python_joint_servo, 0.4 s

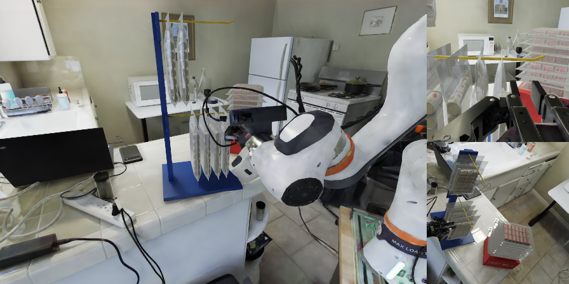R joints 4 -10 35 -143 -88 97 -47, 505 86 242, 68 -74 0, -74 -68 1, 21. Camera 264 652 466, 46 -78 -42, -86 -51 0
arm.servo_j([0.068, -0.183, 0.617, -2.490, -1.540, 1.701, -0.823])
arm.gripper.move(0.021)

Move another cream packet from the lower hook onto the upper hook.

arm.servo_j([0.062, -0.149, 0.618, -2.457, -1.582, 1.715, -0.808])
